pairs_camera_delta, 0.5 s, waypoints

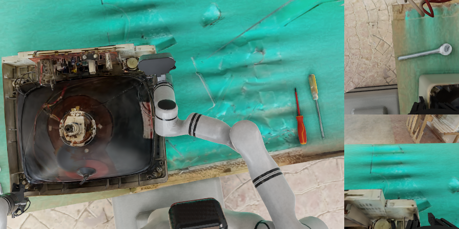R -38 -182 1350, -7 -57 82, 100 -10 2, 24. L -453 247 1301, -5 4 100, -8 -100 3, 19. Camera 1449, 8 -8 -99

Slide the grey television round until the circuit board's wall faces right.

R: position x=+31 y=-5 z=+5 rotation rx=-0.4 ry=+3.2 rz=+3.1 grip=-7 | L: position x=-3 y=-36 z=+2 rotation rx=+3.1 ry=-0.3 rz=+1.9 grip=-2
